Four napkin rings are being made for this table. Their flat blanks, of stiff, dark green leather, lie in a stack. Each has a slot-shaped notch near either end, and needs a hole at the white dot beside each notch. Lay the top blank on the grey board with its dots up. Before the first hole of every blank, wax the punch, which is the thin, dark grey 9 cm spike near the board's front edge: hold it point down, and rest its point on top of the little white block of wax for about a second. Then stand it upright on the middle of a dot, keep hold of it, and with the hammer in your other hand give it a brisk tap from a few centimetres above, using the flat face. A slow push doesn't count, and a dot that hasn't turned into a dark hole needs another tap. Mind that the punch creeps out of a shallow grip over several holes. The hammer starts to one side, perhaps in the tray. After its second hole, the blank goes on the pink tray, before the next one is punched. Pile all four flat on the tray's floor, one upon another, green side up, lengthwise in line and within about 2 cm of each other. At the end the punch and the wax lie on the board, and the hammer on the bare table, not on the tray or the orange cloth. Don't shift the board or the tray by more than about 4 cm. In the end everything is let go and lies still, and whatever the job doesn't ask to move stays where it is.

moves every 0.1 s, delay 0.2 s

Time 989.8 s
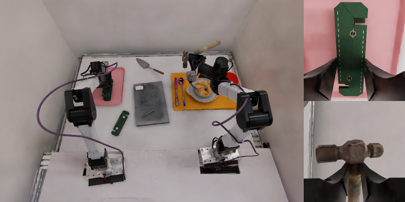C561 R544672412420505559500400509019 L420730403498582557600501503048

L500496500
hold
hold
hold
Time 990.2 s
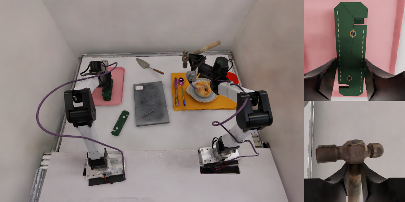C561 R544672412420505559500400509019 L420728403498581558600501503048

hold
L500509498498500500490
L500518497496500500490
L500524495495500499490
L500530494493500499490
L501533493492500499490
L501536492492500499490
L501532493493500499490
L501526494494500500490
L501523495495500500520
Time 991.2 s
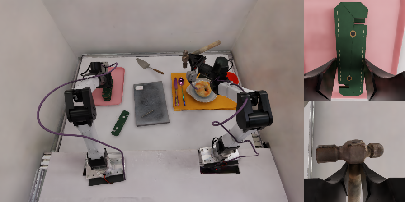C561 R544672412420505559500400509019 L420731403498583556600500503048

L501523495495500500520
L501523495495500500517
L501523495495500500500
L501521494495500500500
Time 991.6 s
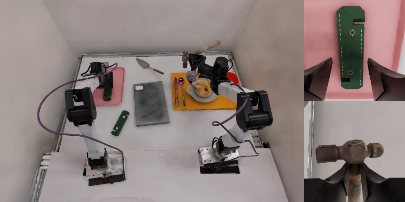C561 R544672412420505559500400509019 L420731403498583556600500503066

L500515495496500500500
L500507497
L500481499
L500459499
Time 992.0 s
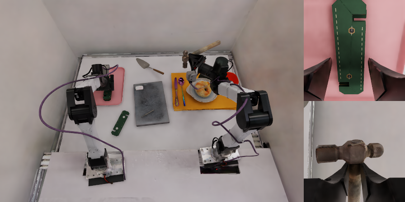C561 R544672412420505559500400509019 L420737401499585553600500503066

L499454499
L499449502
L502447494503501501500
L505446486502503501500
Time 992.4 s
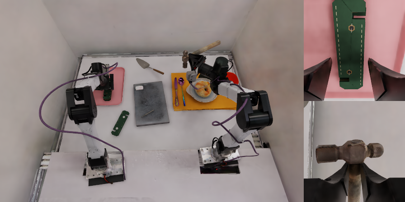C561 R544672412420505559500400509019 L420734401499586550600499503066

L510452474502505500500
L515459466502507500500
L520472457502509500500
L524482454501510500500
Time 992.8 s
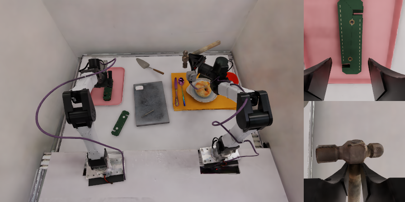C561 R544672412420505559500400509019 L421723397499586552600500502066

L527487455501512500500
L528486460503512500500
L527484464505512500500
L526484464505511500500
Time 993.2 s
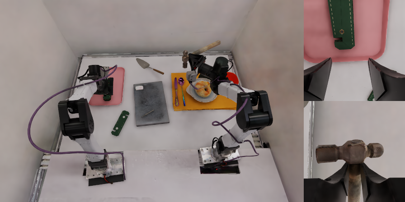C561 R544672412420505559500400509019 L426721382502587549600499496066

L526485464505511500500
L525487464505511499500
L525489463504511499504
L525489462504511499500
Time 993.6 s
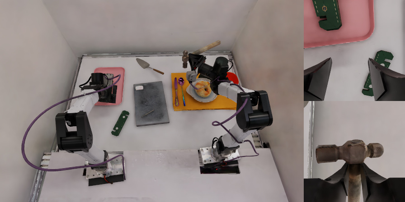C561 R544672412420505559500400509019 L432720369506587549599500488066

L525491462504511500500
L525493460503511500500
L522504463502511499500
L518513468501510500500
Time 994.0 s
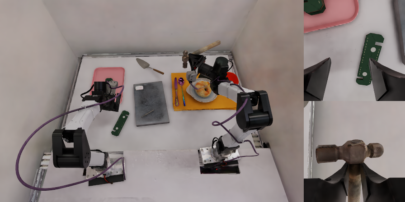C561 R544672412420505559500400509019 L438718357510585551598500480070

L513514478500508500500
L511513487501508500500
L510508495503507499500
L510509496504507499500
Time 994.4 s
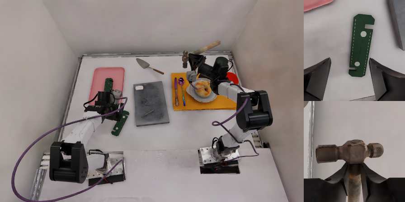C561 R544672412420505559500400509019 L443724346514587548596500473070

L510507496504507499500
L510504498505507499500
L509500501505506499500
L509499501505505499500
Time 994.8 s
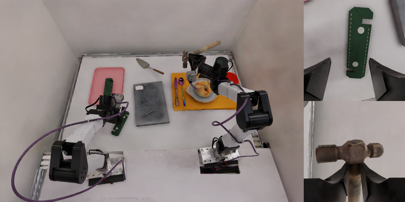C561 R544672412420505559500400509019 L443728343515587547596500471070

L509500501504505499500
L509501499503505499500
L508502498503505499500
L508500499503505499500
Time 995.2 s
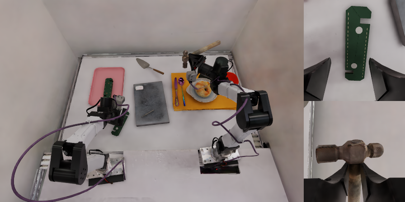C561 R544672412420505559500400509019 L444730343516586548595500469070

L507498500503505499500
L507495502503505499500
L507495502503504499500
L506495501502504499500
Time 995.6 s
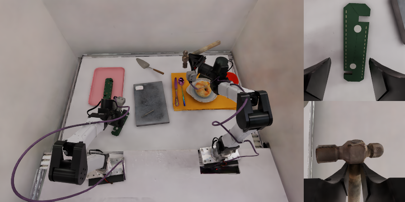C561 R544672412420505559500400509019 L444732342516586548595500468070

L506495501502504499500
L506496500502503499500
L504497500
L502498500
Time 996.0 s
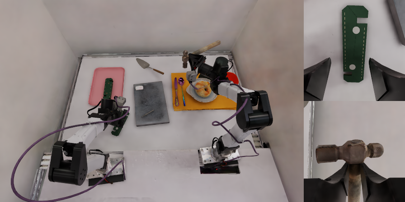C561 R544672412420505559500400509019 L445731342518585549594500466070

hold
hold
hold
L501508500
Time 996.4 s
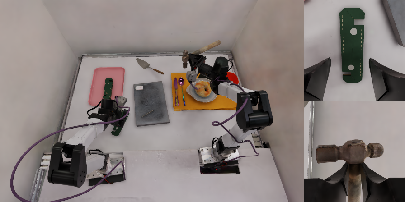C561 R544672412420505559500400509019 L446730343519584550594500465070

L503514500
L503514500
L502515501
L500513503
L500514503
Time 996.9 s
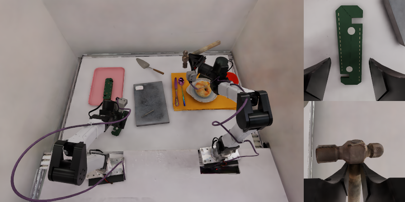C561 R544672412420505559500400509019 L447734342520585549593500463070

L499513502
L499511503
L500510504
L499511503
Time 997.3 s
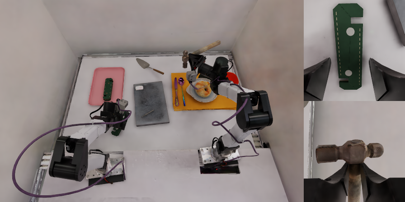C561 R544672412420505559500400509019 L447737342520585549593500463070

L499511502
L499508502
L499504502
L499502502
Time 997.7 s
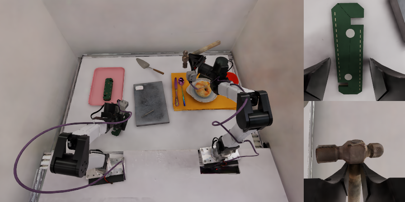C561 R544672412420505559500400509019 L447740342520585550593500463070

L499503501
L499503500
L499503500
L499503499
